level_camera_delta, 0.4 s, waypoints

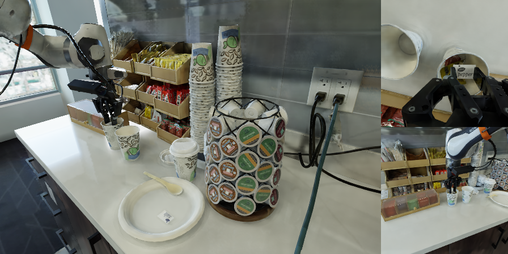R -328 336 797, -2 100 0, -88 -2 48, 36. Camera 453, -2 42 91, 100 4 0

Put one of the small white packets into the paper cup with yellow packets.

R501497501500503498464
